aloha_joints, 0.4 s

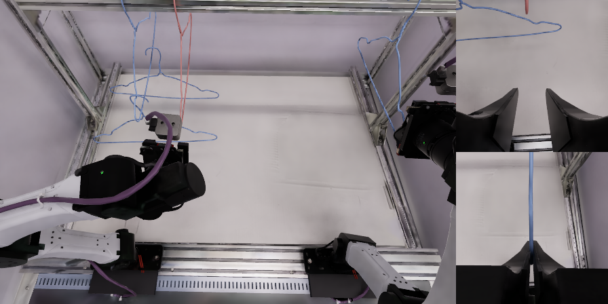R joints -8 55 97 -74 -2 -5, 199 -335 392, 84 -9 -54, -7 -100 6, 4. L joints -78 64 78 -77 -57 -58, 168 141 304, 87 -5 -50, -7 -100 -2, 35. Camera -115 14 853, 49 1 -87, 2 -100 0
[-1.357, 1.119, 1.367, -1.350, -0.987, -1.015, 0.40, -0.141, 0.955, 1.688, -1.298, -0.026, -0.093, 0.04]

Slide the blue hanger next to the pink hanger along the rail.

[-1.357, 1.119, 1.367, -1.350, -0.987, -1.015, 0.41, -0.498, 1.018, 1.738, -1.304, -0.434, -0.341, 0.00]
